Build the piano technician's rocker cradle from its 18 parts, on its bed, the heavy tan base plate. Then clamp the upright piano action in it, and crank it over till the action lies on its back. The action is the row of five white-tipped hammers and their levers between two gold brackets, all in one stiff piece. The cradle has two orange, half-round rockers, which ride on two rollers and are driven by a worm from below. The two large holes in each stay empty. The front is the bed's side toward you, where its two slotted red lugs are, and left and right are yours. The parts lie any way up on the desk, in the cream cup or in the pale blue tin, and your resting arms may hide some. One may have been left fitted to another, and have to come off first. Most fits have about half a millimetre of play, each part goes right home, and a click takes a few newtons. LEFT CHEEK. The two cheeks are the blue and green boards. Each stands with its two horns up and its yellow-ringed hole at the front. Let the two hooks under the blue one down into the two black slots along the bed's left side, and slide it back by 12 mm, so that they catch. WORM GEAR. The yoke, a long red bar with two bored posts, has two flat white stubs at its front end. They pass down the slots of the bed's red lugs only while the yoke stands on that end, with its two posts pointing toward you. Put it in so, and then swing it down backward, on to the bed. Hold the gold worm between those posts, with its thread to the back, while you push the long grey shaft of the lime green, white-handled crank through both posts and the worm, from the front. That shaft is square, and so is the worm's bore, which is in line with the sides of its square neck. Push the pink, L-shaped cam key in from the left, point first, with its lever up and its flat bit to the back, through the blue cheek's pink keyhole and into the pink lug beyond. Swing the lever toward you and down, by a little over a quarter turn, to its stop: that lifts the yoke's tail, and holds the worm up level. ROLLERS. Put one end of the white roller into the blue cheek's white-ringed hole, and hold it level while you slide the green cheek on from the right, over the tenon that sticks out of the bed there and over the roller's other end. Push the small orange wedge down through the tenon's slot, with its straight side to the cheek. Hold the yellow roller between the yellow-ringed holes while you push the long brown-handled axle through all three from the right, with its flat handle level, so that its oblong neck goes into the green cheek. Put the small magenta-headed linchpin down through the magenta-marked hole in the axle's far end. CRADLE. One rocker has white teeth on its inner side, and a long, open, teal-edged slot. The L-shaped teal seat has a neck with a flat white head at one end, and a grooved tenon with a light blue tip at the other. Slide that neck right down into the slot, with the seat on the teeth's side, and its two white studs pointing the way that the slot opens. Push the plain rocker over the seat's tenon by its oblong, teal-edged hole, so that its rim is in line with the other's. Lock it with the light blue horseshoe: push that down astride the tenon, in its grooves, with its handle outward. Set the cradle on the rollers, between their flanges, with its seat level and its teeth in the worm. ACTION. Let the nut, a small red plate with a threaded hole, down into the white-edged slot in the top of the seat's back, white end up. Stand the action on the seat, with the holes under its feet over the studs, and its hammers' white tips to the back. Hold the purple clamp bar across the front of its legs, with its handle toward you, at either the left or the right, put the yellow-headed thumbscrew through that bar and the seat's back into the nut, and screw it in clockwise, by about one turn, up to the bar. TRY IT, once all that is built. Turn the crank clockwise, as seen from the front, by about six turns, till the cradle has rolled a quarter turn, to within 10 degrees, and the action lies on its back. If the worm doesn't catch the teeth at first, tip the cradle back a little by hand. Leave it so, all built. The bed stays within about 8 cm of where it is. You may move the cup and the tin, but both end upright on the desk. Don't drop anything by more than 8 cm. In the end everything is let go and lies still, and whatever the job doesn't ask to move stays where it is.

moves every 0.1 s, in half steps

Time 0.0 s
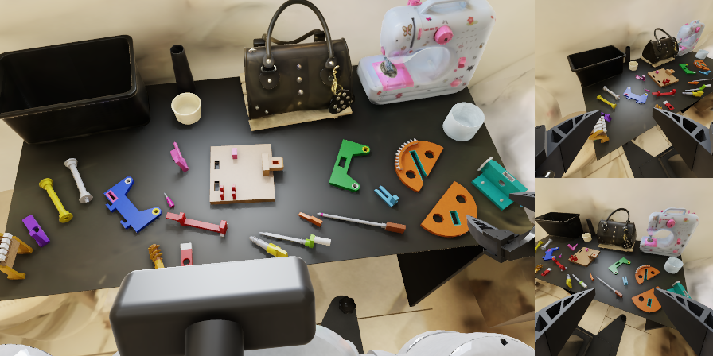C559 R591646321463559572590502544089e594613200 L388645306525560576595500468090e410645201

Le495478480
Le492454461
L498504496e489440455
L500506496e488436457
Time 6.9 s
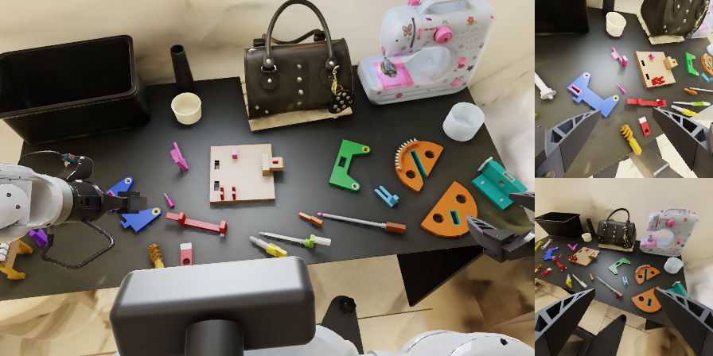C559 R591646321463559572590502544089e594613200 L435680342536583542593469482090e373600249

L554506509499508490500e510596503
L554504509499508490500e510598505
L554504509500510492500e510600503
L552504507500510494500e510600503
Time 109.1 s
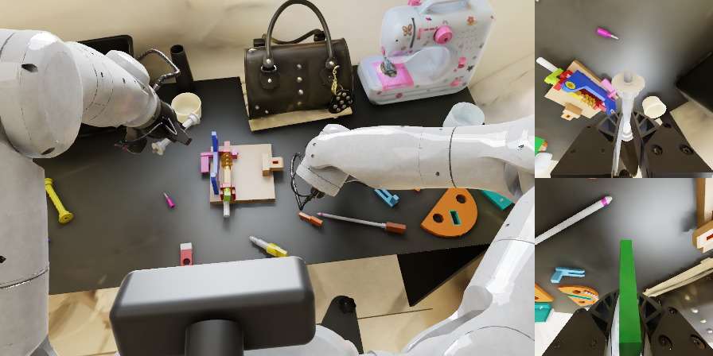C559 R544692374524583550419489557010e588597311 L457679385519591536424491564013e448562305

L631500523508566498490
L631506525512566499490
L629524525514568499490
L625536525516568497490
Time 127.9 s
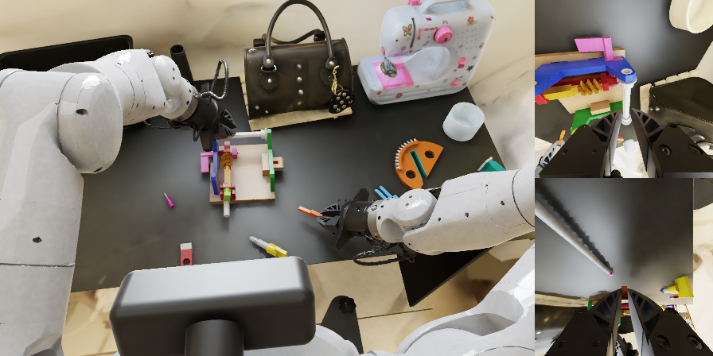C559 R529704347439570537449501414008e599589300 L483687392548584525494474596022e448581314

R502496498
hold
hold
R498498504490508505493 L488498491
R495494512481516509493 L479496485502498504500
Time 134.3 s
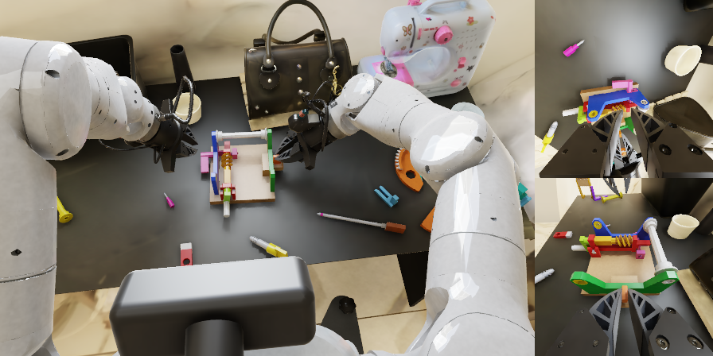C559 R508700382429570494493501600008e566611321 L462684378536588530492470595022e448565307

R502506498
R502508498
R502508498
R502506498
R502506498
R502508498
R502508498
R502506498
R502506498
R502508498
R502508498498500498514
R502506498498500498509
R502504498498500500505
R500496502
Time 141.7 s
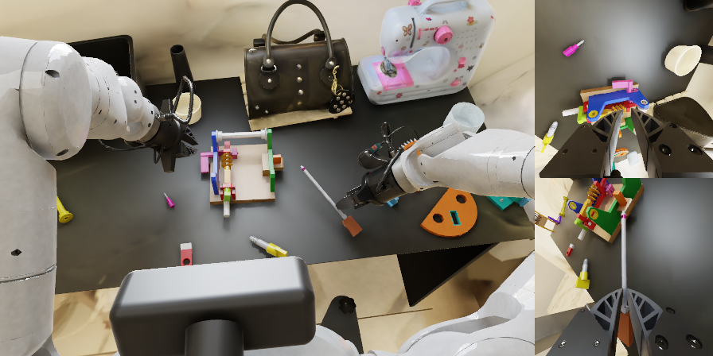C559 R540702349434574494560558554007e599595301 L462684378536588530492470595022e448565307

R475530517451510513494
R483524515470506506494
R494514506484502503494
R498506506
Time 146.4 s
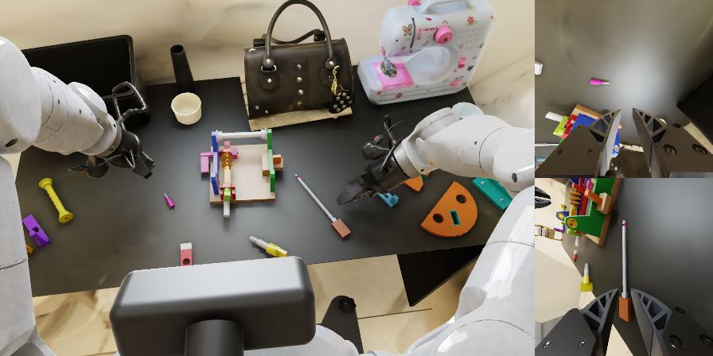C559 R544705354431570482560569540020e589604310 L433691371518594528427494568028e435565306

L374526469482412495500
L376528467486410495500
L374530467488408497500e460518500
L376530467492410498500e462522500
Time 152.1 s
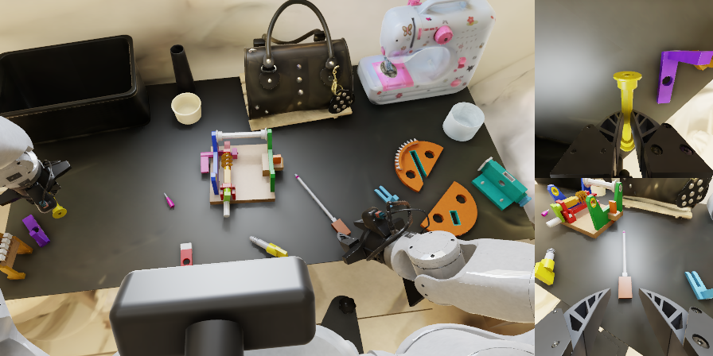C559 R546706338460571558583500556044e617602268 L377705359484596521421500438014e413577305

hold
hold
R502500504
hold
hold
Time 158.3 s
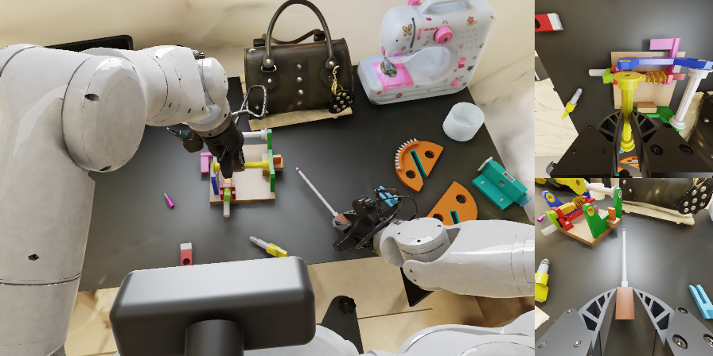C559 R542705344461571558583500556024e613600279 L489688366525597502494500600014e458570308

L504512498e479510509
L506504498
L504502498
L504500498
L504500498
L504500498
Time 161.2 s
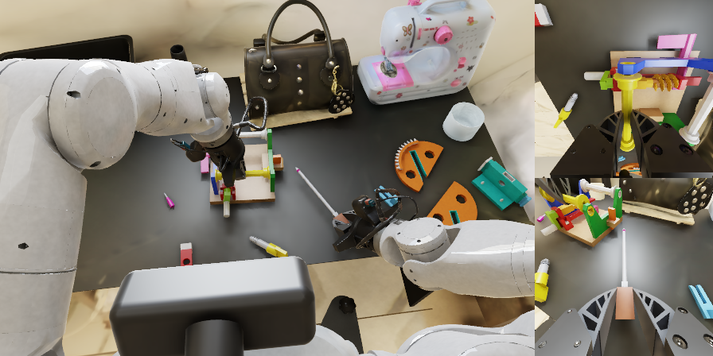C559 R542705344461571558583500556024e613600279 L489695366526597501494500600014e453575311

L500514500
L500510500e488510505
L500508500e486508505
hold
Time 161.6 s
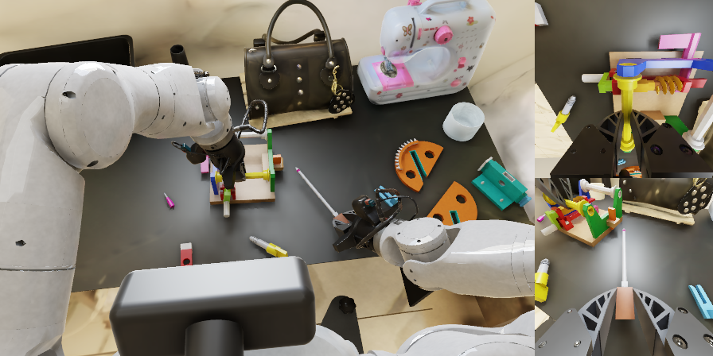C559 R542705344461571558583500556024e613600279 L489697366525597501494500600014e452577312

hold
hold
hold
R511496513498486498490
R521490525496474496490
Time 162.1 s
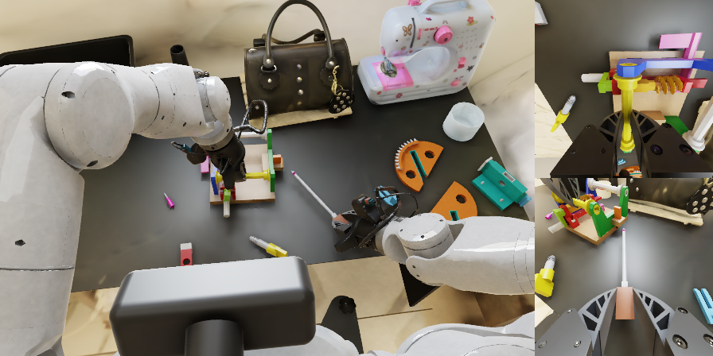C559 R542705344456572553578501563024e613599279 L489697366525597501494500600014e452577312

R555478555498456494490
R574472570496436494490
R587466591500426494490
R579462599502418496490
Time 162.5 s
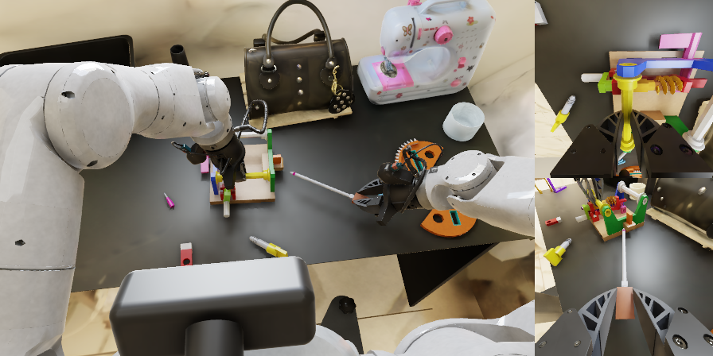C559 R554698356436573524538503593024e609595287 L489697366525597501494500600014e452577312

R539472590504424500490
R497480582506432504490
R469492552504454504490
R458498536504476500490
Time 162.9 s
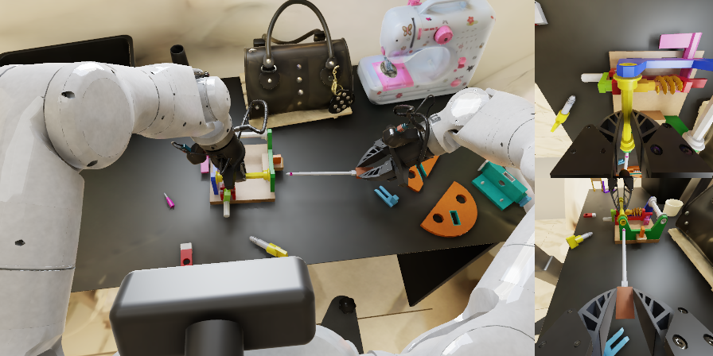C559 R553695368430571497496501600024e593600307 L489697366525597501494500600014e452577312

R465498512502490500490
R476498507
R490498503
hold
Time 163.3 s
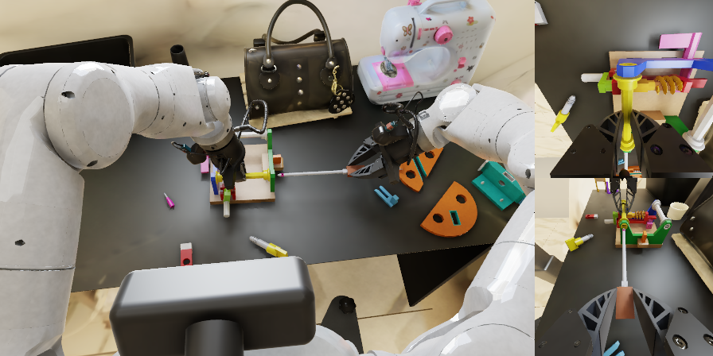C559 R549694369430571495494500600024e590600309 L489697366525597501494500600014e452577312

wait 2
R496500502
R494500502
R492500500 L500500502
R490500499
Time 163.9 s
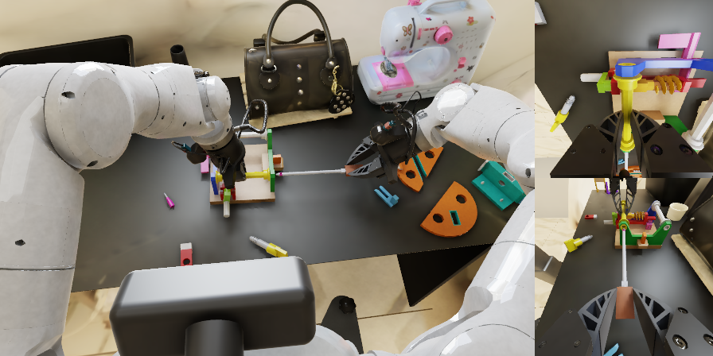C559 R548694370430571496494500600024e590600309 L489697366525597502494500600014e452577312

R486500499
R484500499
R484500497
R484500497
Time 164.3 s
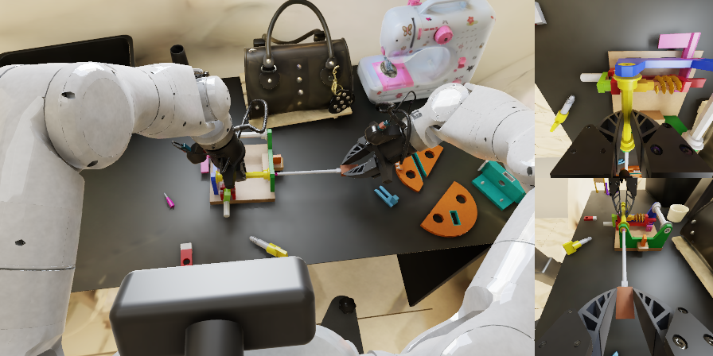C559 R545694369430571496494500600024e590599310 L489697366525597502494500600014e451577312

R482500497
R482500497 Le488502501
R486500499 Le488502501
R492502500
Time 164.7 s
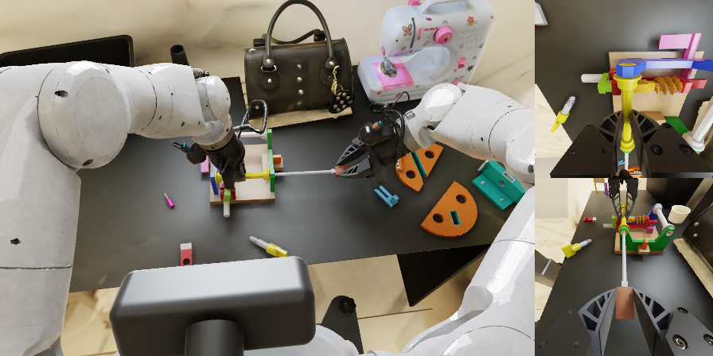C559 R543694369430571495494500600024e589598310 L489697366525597501494500600014e450577312

R496500500
hold
hold
hold
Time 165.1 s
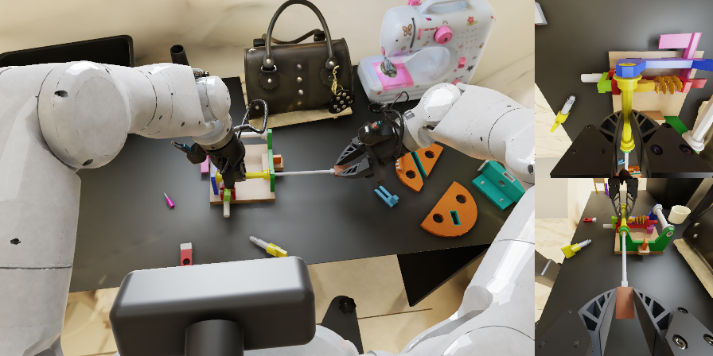C559 R542694369430571495494500600024e589598310 L489697366525597501494500600014e450577312

hold
hold
R492502500
R484500499
R468500496
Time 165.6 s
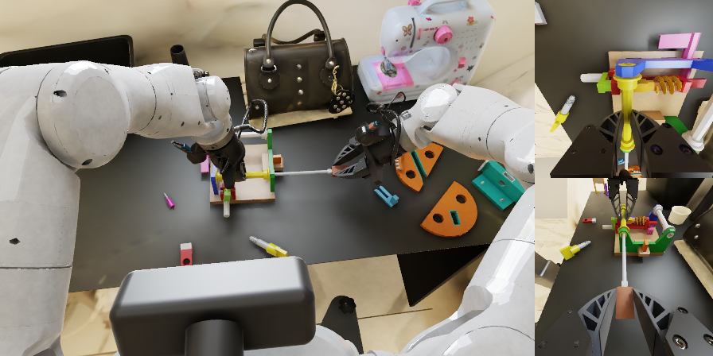C559 R540694369430571496494500600024e589598310 L489697366525597501494500600014e450577312

R454500495
R444500495
R442500495
R440498495
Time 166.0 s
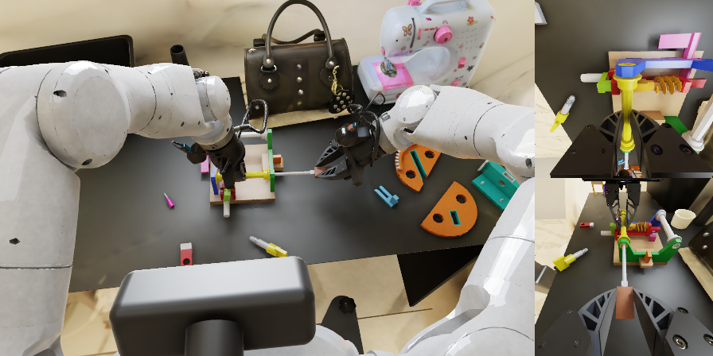C559 R530695368430571496494500600024e586596312 L489697366525597501494500600014e450577312

R440498495
R442498497
R444498497
R456496496e494506506
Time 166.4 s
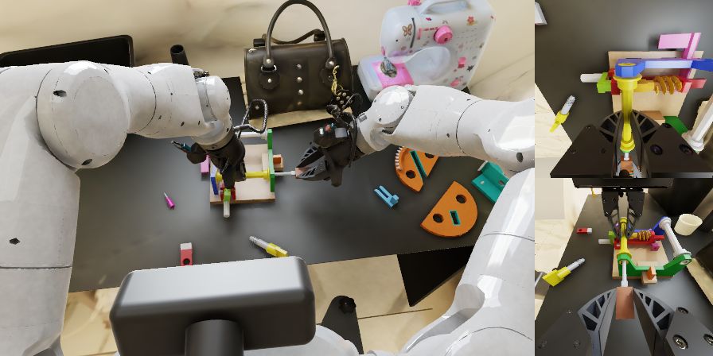C559 R519694368430572496494500600024e583596314 L489697366525597501494500600014e450577312

R470498496e498508502
R486498497
R494498498
R496498498
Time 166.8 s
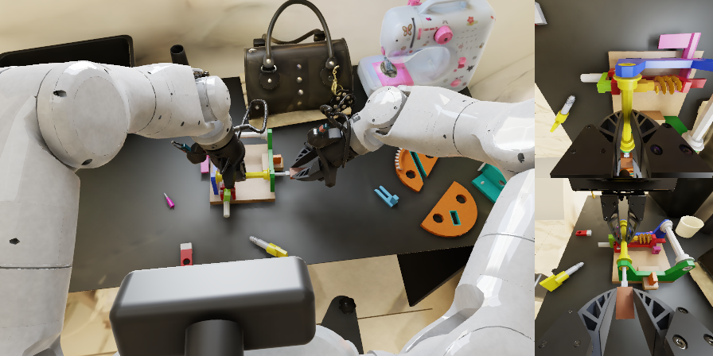C559 R517694368430572496494500600024e583596314 L489697366525597501494500600014e450577312

R496498498
R496498498
R496498500
hold
R496498500
R494498500
R490500497502500502490
R488500497 L500500500
R488498497
R488498499
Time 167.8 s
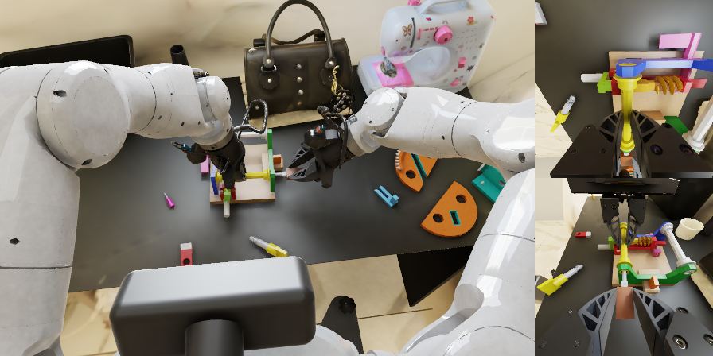C559 R515694368430571497494499600024e583596314 L489697366525597501494500600014e450577312

R486500499
R484500499
R486498499
R490498499
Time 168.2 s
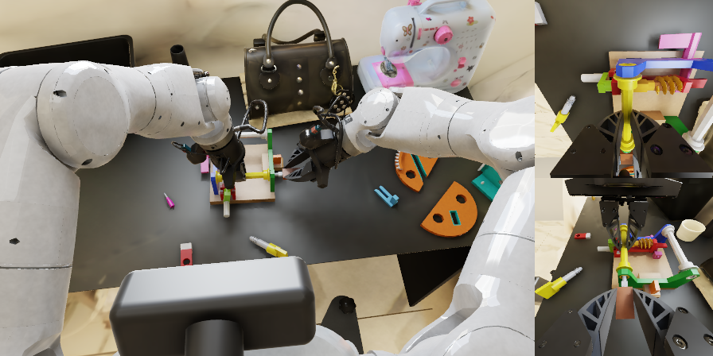C559 R513694367430571496494499600024e582596315 L489697366525597501494500600014e450577312

R494500500
R496500500
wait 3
R496500500 L500500500500500500514
R496500500 L500500500500500500509
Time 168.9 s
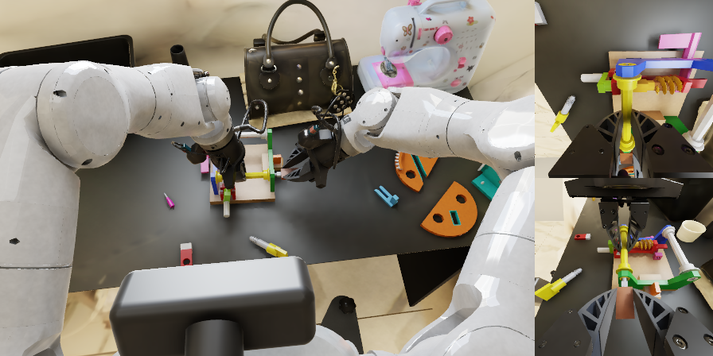C559 R512694367429571496494499600024e582596315 L489697366525597501494500600019e450577312

R494500500 L498492500500500500506
R494500502 L496484498
R490500501 L492464498
R488500501 L488448497
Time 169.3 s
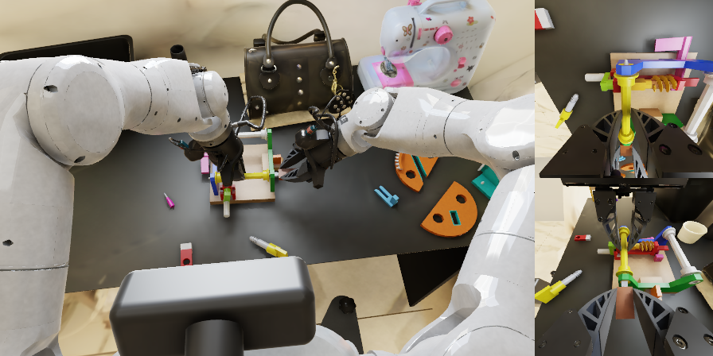C559 R511694367430571496494499600024e581596315 L488693366525597501494500600022e449574311

R486500499 L488450501
R484498499 L488460499
R488498499 L494480496
R490498499 L498494498
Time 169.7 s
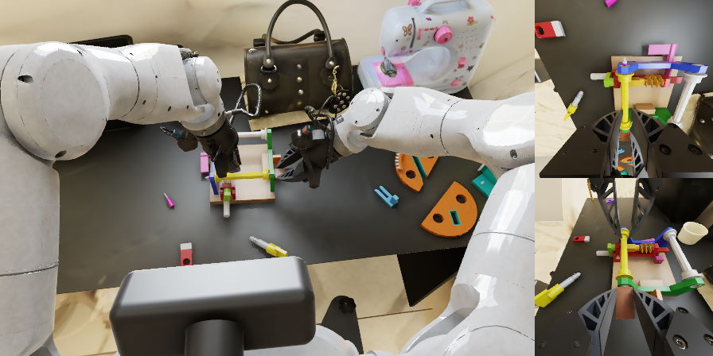C559 R509694367430571496494499600024e580596316 L486686366526597502494499600022e448569309

R492498500
R494498498
R496498500
R496498500
R496500500
R496500500
R496498500
R496498500
R496498500
R496498500
R496498500
R496498500
R496500500
R496500500 L488492497500488502500
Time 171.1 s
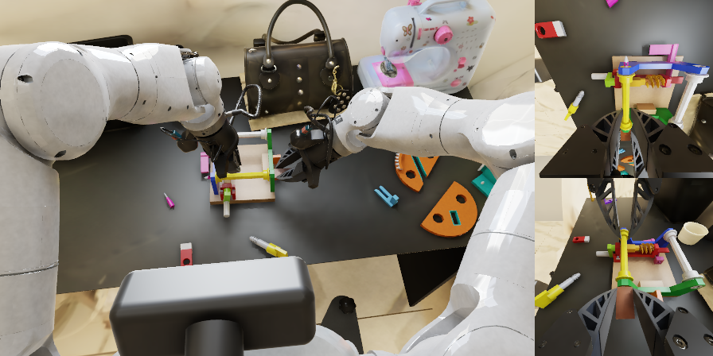C559 R508694367430571497494499600024e580596316 L486686365525597502492500600022e447568309

R496498500 L478486495500476504500
R496498500 L460478494502452508500
R496498500 L444476491501430512500
R496498500 L439486485503420512500
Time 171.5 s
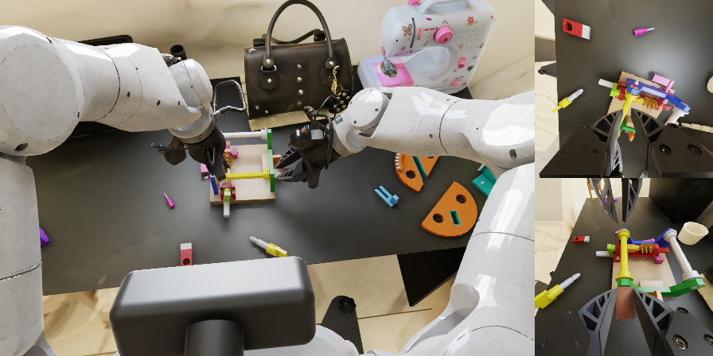C559 R508694367430571497494499600024e580596316 L477684364516598510452498588022e445562306

R496498500 L439500485507416510500
R496498500 L441520479510414509505e501480488
R496500500 L443534479512412507505e510494497
R496500500 L443548479516414505505
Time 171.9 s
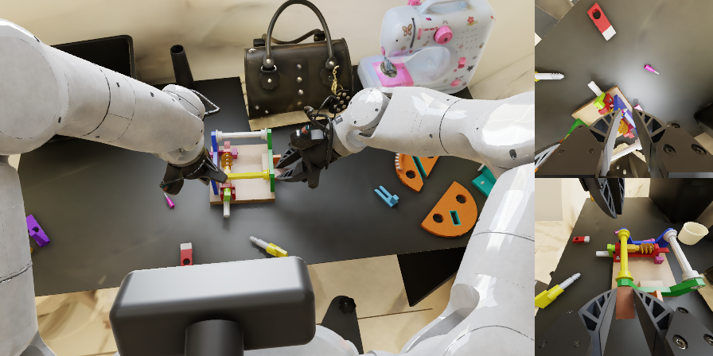C559 R508694367430571497494499600024e580596316 L465688361500597525409490539027e443559304

R496498500 L445556477518414501500
R496498500 L446564471520414499500
R496498500 L450564471522416495500
R496498500 L454560469522424493500
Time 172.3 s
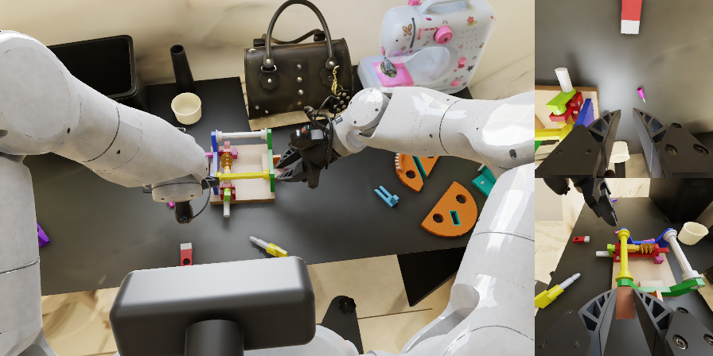C559 R508694367430571497494499600024e580596316 L454699358483591537403491476028e441567308

R496498500 L454554471524428493500
R496498500 L467538476518448495500
R496500500 L479528479510468495500
R496500500 L490512493506486496500
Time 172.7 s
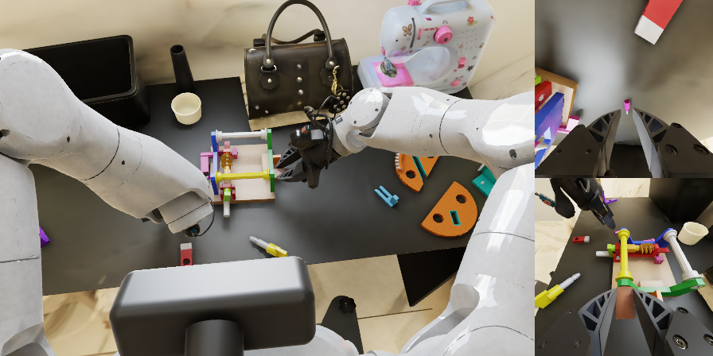C559 R508694367430571497494499600024e580596316 L448706354473587541417500445028e437575312

R496498500 L496506496e504502502
R496498500 Le510498501
R496498500
R496498500 L496498502
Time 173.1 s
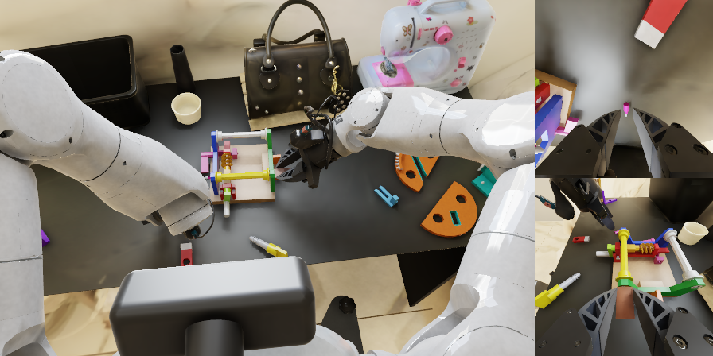C559 R508694367430571497494499600024e580596316 L448706354474587541417501444028e438575312

R496498500
R496498500
R496498500
R496500500
R496500500
R496498500
R496498500
R496498500
R496498500 L500506502
R496498500 L498510506
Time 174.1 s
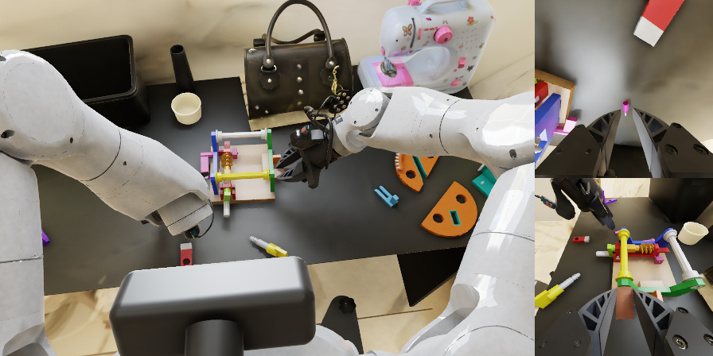C559 R508694367430571497494499600024e580596316 L447706354473587541417501444028e438575312

R496498500 L493520510
R496498500 L493528514
R496500500 L493528510
R496500500 L494524508
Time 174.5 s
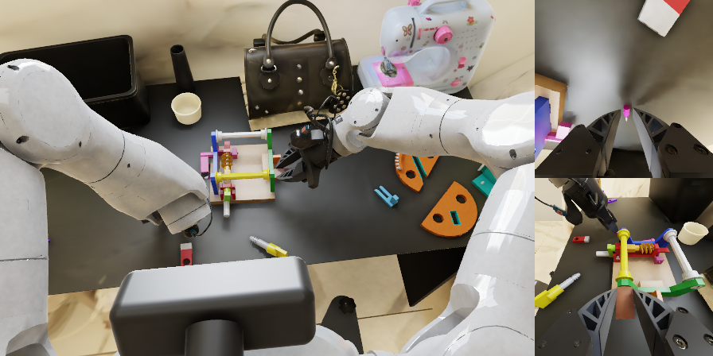C559 R508694367430571497494499600024e580596316 L446711357473587541417501444028e438579313

R496498500 L496516506
R496498500 L498510504
R496498500 L500506502
R496498500 L500506500
